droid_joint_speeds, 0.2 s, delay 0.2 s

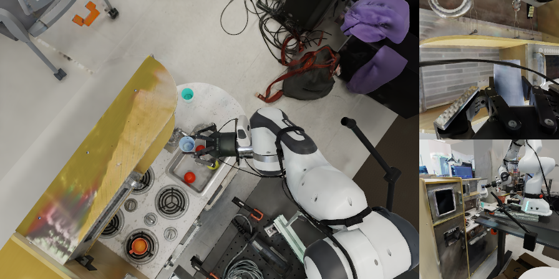R joints -48 29 16 -124 97 119 -151, 611 -146 394, 76 58 -27, -60 80 3, 45. Camera 454 -63 1562, 10 -12 -99, -79 -62 0

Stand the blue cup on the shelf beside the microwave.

[-0.04, 0.00, 0.04, 0.00, 0.01, 0.04, -0.01, 0.95]
